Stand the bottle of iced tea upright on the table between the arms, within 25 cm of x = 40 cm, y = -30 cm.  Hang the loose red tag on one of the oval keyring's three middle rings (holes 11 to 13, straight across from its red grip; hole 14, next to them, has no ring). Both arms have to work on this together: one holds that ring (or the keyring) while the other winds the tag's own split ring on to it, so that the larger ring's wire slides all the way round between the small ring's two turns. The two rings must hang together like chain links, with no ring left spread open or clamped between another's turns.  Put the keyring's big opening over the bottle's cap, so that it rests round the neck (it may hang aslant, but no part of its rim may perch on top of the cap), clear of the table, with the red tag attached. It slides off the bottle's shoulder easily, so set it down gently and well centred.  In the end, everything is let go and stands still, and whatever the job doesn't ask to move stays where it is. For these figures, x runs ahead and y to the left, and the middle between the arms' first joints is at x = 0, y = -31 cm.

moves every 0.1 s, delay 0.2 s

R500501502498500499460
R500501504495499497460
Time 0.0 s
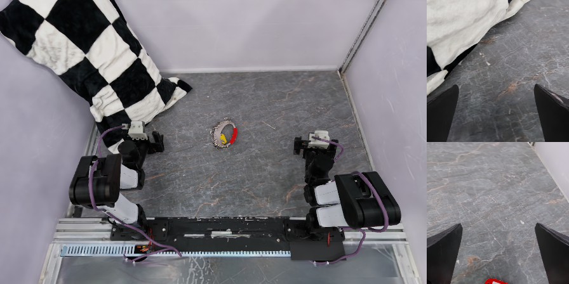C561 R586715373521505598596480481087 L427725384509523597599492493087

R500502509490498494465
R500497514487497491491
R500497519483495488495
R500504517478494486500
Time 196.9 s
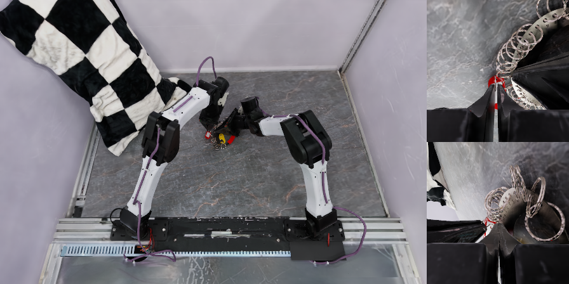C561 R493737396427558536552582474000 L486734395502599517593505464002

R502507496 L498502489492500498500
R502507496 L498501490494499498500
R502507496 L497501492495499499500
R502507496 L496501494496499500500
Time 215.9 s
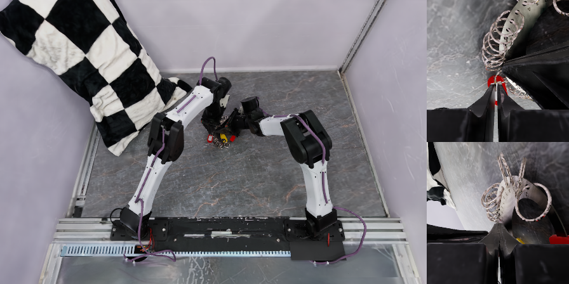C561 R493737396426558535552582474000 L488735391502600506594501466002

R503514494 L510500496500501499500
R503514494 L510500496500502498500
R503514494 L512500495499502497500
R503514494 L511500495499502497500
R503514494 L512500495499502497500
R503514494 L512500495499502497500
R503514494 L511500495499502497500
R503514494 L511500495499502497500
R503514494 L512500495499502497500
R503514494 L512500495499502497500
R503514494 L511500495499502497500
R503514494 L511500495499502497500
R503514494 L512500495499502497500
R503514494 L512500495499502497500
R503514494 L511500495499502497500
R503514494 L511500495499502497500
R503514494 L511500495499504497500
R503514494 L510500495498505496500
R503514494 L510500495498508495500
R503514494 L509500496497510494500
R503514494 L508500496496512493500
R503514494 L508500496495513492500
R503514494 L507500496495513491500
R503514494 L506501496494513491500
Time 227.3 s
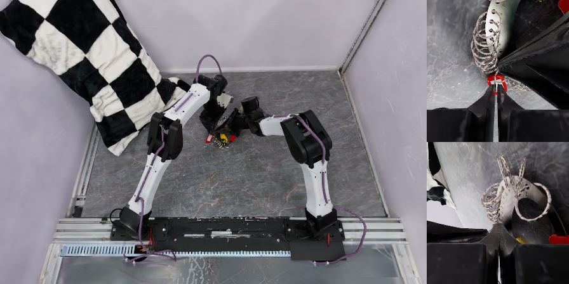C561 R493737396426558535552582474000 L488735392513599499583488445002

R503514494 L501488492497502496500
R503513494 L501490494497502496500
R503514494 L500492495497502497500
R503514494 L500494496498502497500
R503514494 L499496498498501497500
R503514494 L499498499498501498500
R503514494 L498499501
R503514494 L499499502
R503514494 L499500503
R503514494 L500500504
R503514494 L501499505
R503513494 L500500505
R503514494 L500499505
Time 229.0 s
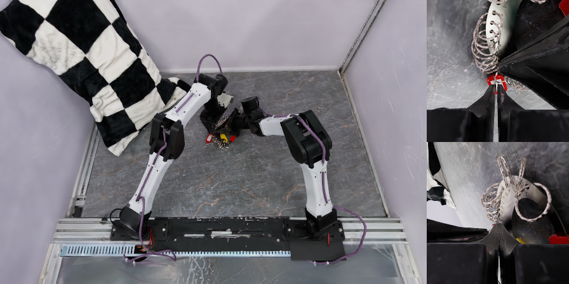C561 R493737396426558535552582474000 L488735392512599497583488446002

R503514494 L500499505501501497500
R503514494 L500499505501501497500
R503514494 L500499505501501497500
R503514494 L500499505501501497500
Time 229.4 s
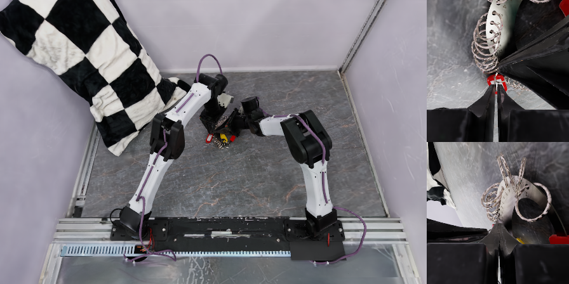C561 R493737396426558535552582474000 L488735392512599496583488446002

R503514494 L500500505501501497500
R503514494 L500499505501501497500
R503514494 L500500505501501497500
R503514494 L499499505
R503514494 L498499505500501498500
R503514494 L496499505
R503514494 L495499505500500499500
R503514494 L493499505
R503513494 L492499505499500500500
R503514494 L492499505
R503514494 L492499505
R503514494 L493499505
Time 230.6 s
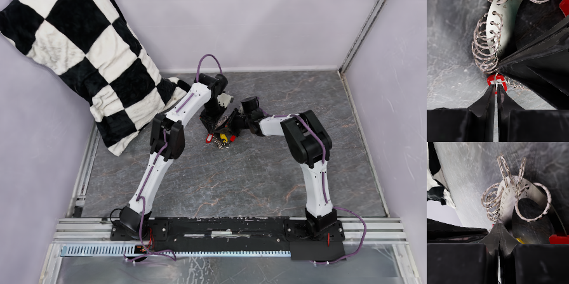C561 R493737396426558535552582474000 L488735392512599496583488446002

R503514494 L493499505
R503514494 L493499505
R503514494 L493499505
R503514494 L493499505
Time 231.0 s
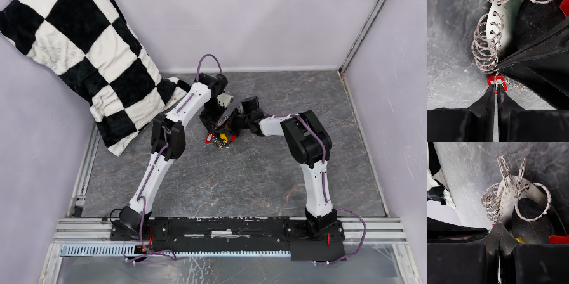C561 R493737396426558535552582474000 L488735392512599495583487446002

R503514494 L492499505
R503514494 L492499505
R503514494 L493499505
R503514494 L493499505
R503514494 L493499505
R503514494 L493499504
R503514494 L494499504
R503514494 L494499504
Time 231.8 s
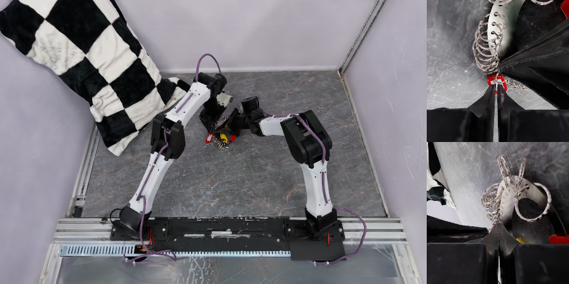C561 R493737396426558535552582474000 L488735392514599494583485447002

R503514494 L494499504
R503514494 L494499503
R503514494 L494498503
R503514494 L495499503
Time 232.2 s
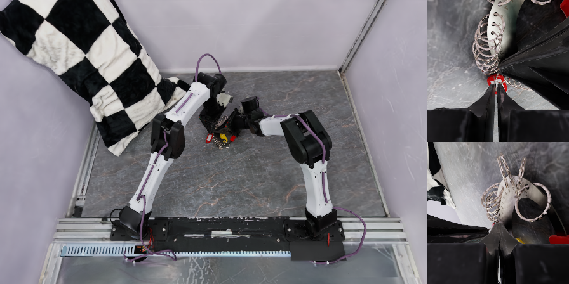C561 R493737396426558535552582474000 L488735392514599494583485446002

R503514494 L495499503
R503514494 L493499501501499503500
R503514494 L492498500501499503500
R503514494 L492499500501499503500
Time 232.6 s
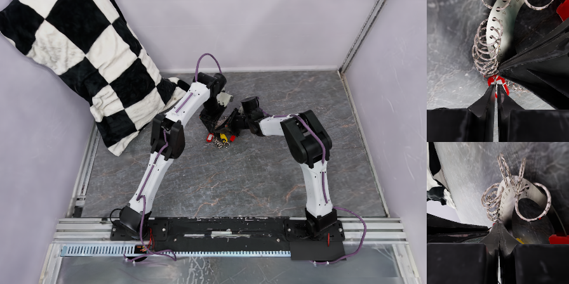C561 R493737396426557536552582474000 L489735393515599495582484446002

R504514494 L493498500501499503500
R503514494 L494498499500499503500
R503514493 L494497499500500503500
R504514494 L495497499500500503500
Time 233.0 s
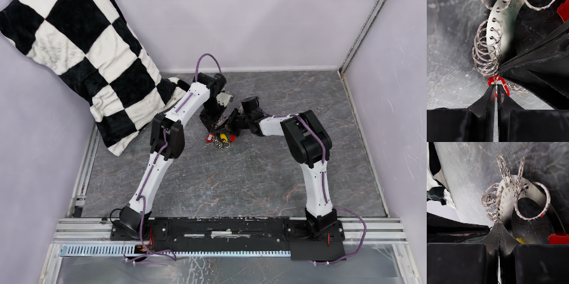C561 R493737396426557536551582475000 L489735393515599495582484446002

R504514494 L497497498
R504514493498500498500 L499497497
R504514493497500498500 L502497497499500499500
R504514493497500498500 L504496496
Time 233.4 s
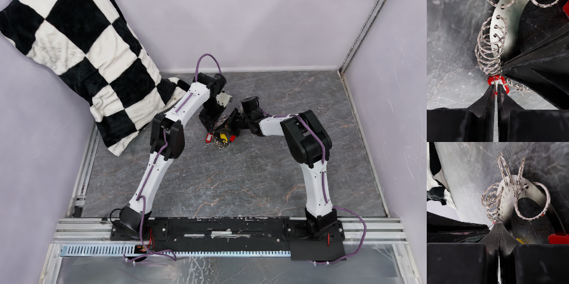C561 R493737396426557536551582475000 L487735393513599496583487446002

R504514493497500498500 L506496495498501497500
R504514493497500498500 L508496494497501496500
R504514493497500498500 L509496493497501496500
R504514493497500498500 L510496492497501495500
R504514493497500498500 L511496491497502495500
R504514493497500498500 L512496491496502495500
R504514493498500498500 L512495492497502495500
